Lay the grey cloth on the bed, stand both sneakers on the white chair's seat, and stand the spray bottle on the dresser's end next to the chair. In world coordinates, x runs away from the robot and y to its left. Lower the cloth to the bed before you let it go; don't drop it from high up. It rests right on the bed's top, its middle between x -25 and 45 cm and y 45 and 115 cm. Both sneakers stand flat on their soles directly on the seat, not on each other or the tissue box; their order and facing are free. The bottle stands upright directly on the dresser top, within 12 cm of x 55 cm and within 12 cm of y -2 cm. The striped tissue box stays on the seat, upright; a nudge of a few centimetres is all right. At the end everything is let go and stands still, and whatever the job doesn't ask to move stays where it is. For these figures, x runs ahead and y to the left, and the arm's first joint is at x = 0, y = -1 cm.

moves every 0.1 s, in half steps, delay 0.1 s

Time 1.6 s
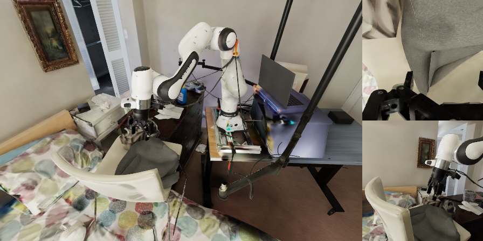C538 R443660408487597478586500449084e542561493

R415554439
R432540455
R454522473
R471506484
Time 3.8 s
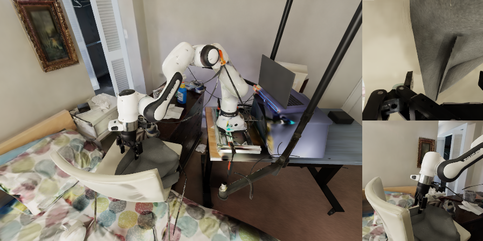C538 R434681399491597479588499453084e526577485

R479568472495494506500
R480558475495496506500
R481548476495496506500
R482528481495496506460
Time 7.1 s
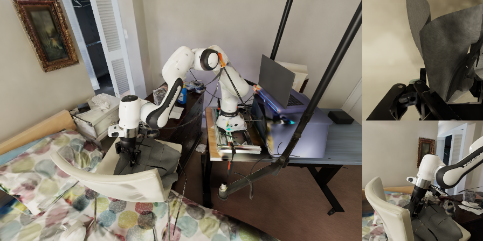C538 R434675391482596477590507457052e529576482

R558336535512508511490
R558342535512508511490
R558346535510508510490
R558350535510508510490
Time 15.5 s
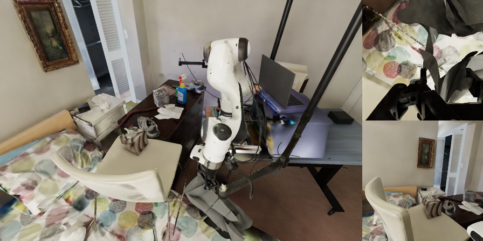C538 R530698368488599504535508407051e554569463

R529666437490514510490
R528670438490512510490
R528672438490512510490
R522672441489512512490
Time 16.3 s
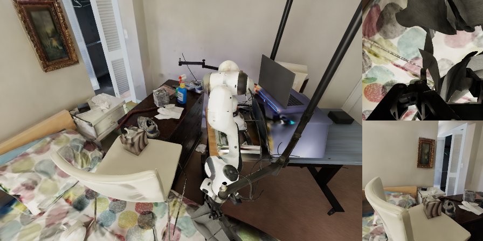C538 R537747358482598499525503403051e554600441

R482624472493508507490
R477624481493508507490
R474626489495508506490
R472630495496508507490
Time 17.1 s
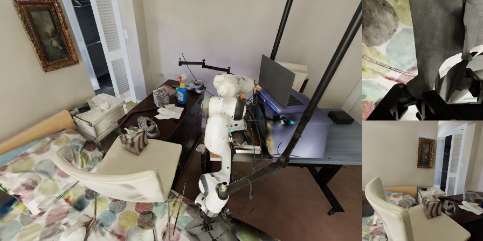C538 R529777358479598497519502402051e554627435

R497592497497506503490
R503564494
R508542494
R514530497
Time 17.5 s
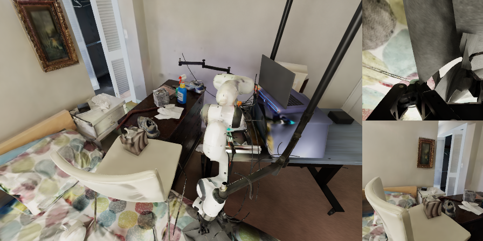C538 R527786357478597497518501402051e554637435

R516526501
R516524504
R516524507
R514522508
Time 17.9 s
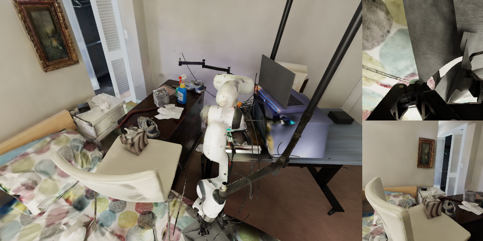C538 R527787357477597496517500402051e555639436

R510516507
R506510505
R502504504
hold
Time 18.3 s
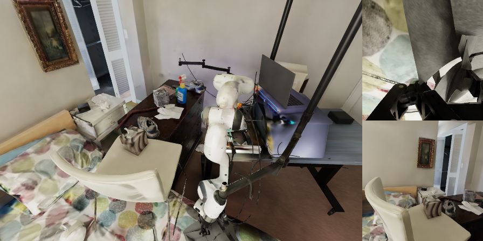C538 R529789357478597496516500401051e555641436

hold
hold
hold
hold
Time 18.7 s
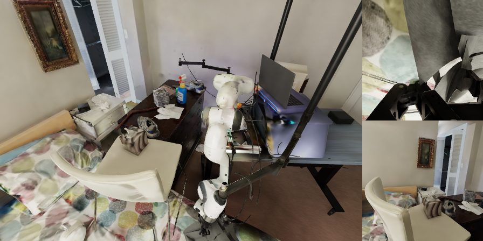C538 R529789357478597496516500401051e555641436

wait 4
R499498501500498500534
R500498503500498500534
R500498503500500500534
R501498501500500500527
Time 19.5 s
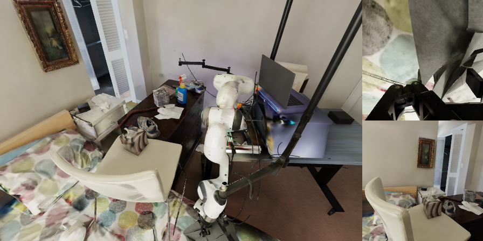C538 R528789357477597496517500401066e555641436

R501498501500500500518
R501498501500500500510
hold
hold
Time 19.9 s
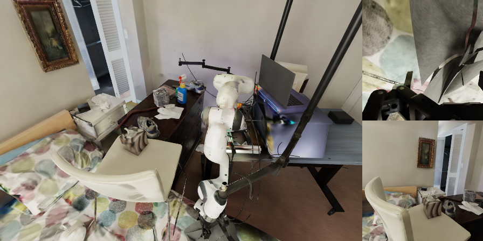C538 R529789357477597496517501402084e555641436

hold
R497496500
R497496500
R497496500
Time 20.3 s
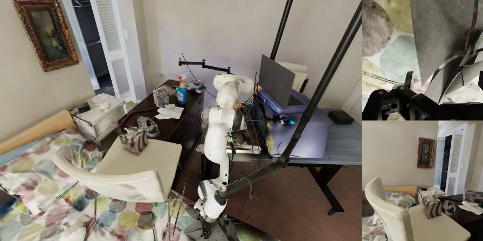C538 R529789357477597497517501402084e555641436

R497496500
hold
hold
hold
hold
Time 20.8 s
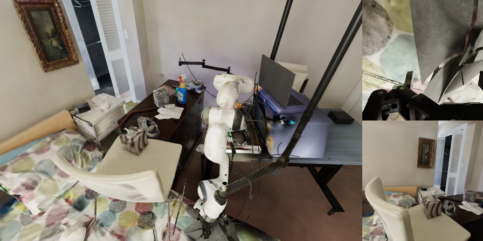C538 R528789357477597496517501402084e555641435

hold
hold
hold
hold
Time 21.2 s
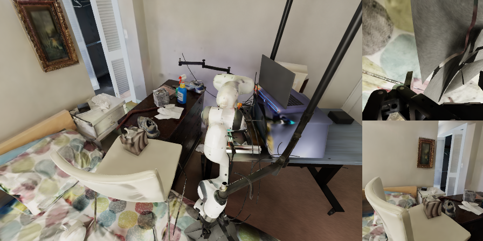C538 R529789357477597497517501401084e555639435

hold
R506478500
R510454501
R518418504
R524388506
R529366513
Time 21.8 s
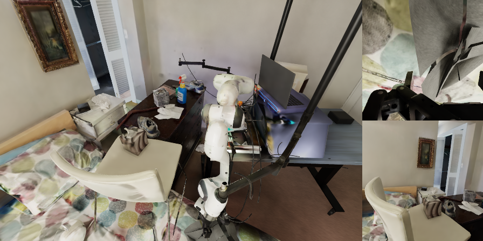C538 R530781356478597495517499401084e555631435

R527354520
R517342535503506500500
R508332546503510497500
R496322557503516494500
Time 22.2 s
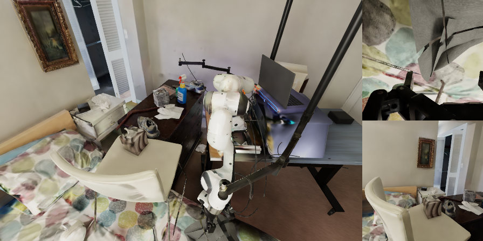C538 R532760357477597495515498401084e556611437

R491314565504518493500
R489308570504520493500
R491306571505520491500
R493304568505520491500
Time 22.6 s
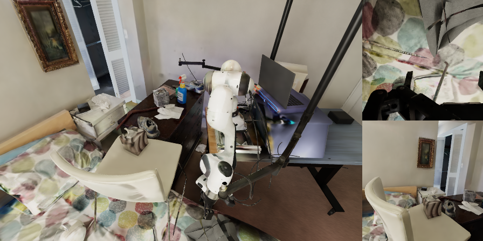C538 R528733363479598495504496400084e556588446

R495306564505518491500
R492308564503516491500
R489310564503516491500
R480318577503516491500
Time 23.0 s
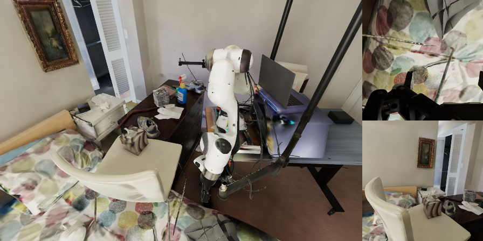C538 R525705371481598497492495400084e558569462

R471324586503516491500
R459342604500516492500
R450356617500518492500
R440384633498518493500
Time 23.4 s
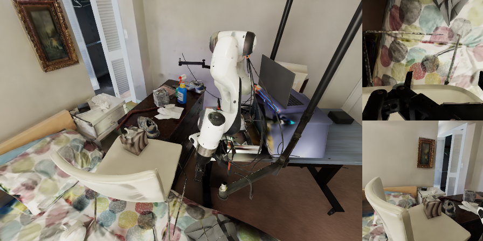C538 R518682385484599498480495402084e565555479

R435402642497516492500
R429430648497516492500
R424448651497514492500
R421462651496514493500
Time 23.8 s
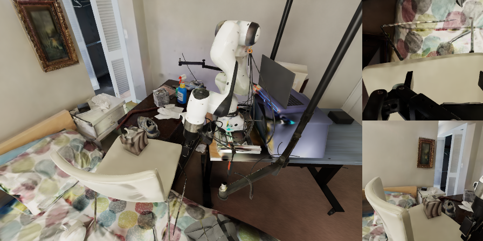C538 R505671409486599499468495405084e572549494

R419470647496512493500
R418472642494512495500
R415472637491512495500
R409474634491512495500
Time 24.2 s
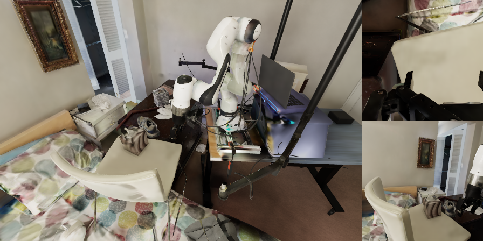C538 R490669438490599499457495410084e577547504

R405476633490512496500
R397484629491512497500
R393490625491512497500
R384502619491512497500
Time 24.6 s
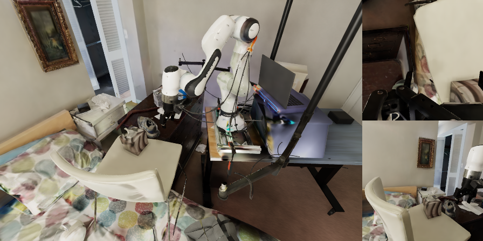C538 R479669460491600498448494415084e576546508

R374510615491512497500
R359524609493512499485
R346536605493512499485
R341546595493512499476
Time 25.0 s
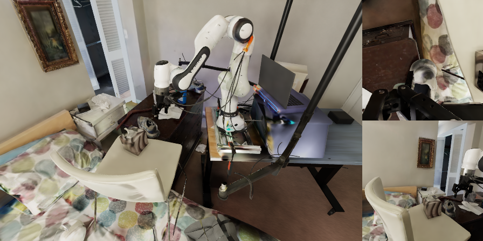C538 R466672482493600495439492421073e570548509

R340554588494510500486
R352552569496508499483
R364550553497504500489
R386538530497500500492
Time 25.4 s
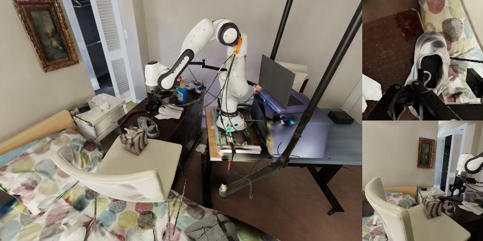C538 R451680497494600494432491427052e556551507

R404528514496498502500
R425514501
R440504490497494503500
R450498486497494503500
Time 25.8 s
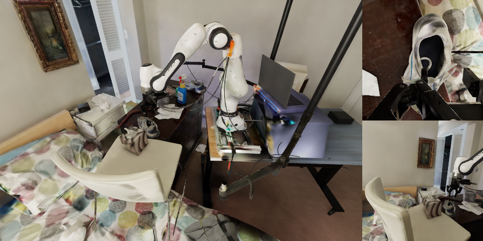C538 R444684501494600494430491429049e548555506

R457496484497492503500
R460496484497492503500
R460496484497492503500
R463496484497494503500
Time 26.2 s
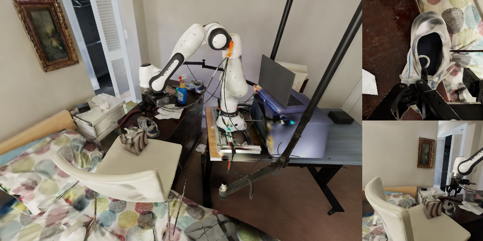C538 R443684501493600493431491428049e547556505

R470496488
R480494492
R491494497
R500494500
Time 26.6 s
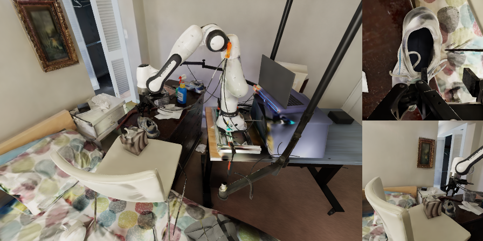C538 R438684499492599493433489427049e544557505

R504494501
R507496501
R508496500
R507496498
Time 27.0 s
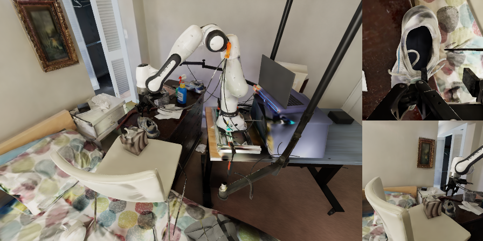C538 R438684499493599492433489427049e544557505

R507496498
R506496500
R506496500
R506496500
R506496500
R504498501
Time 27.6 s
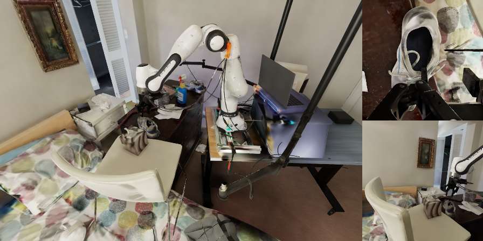C538 R438683499493599492433489427049e544557505

R504500501
R504502501
R504502501
hold
